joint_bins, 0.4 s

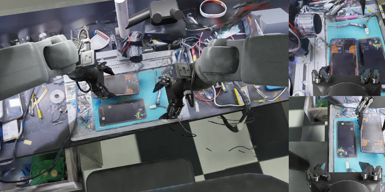R joints 69 50 -127 115 72 -10 -29, 375 -95 88, -1 45 -89, 100 2 0, 89. L joints 132 65 -70 -90 -67 14 30, 483 32 45, 2 -43 -90, -100 7 -6, 77. Camera 114 -9 958, 32 -6 -94, -17 -98 0

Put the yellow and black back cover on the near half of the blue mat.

129 122 128 127 124 128 123 255 143 135 121 138 131 131 124 104
